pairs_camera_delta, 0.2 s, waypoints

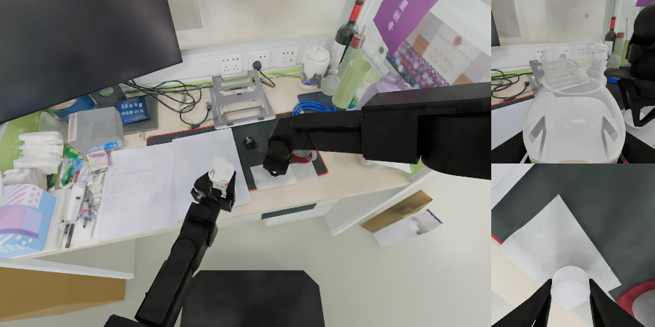R 95 16 680, 1 51 86, 37 -80 47, 38. L -59 25 591, 31 -83 47, 95 26 -16, 55. Base. Camera 629, 0 -50 -86

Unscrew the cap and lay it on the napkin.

R: position x=+0 y=+7 z=+8 rotation rx=-0.2 ry=-0.5 rz=-0.5 grip=-38 | L: position x=+0 y=+0 z=+0 rotation rx=-0.5 ry=+0.0 rz=-0.4 grip=-40 | base forward=+0 left=+0 turn_left=+0.0
